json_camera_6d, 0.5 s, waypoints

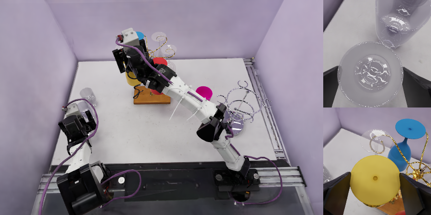R -135 -213 821, -42 -65 63, 89 -42 17, 75. L -402 88 986, -39 -38 84, 89 -40 24, 91. Camera 954, -2 -53 -84
{"right": {"position": [-0.135, -0.213, 0.821], "rotation": [-0.150, -0.638, -0.755, 0.893, -0.415, 0.173], "gripper": 0.075}, "left": {"position": [-0.402, 0.088, 0.986], "rotation": [-0.242, -0.835, -0.495, 0.886, -0.397, 0.237], "gripper": 0.091}}

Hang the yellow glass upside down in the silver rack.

{"right": {"position": [-0.105, -0.231, 0.815], "rotation": [-0.035, -0.699, -0.714, 0.905, -0.325, 0.274], "gripper": 0.034}, "left": {"position": [-0.402, 0.087, 0.986], "rotation": [-0.235, -0.830, -0.505, 0.891, -0.392, 0.229], "gripper": 0.091}}
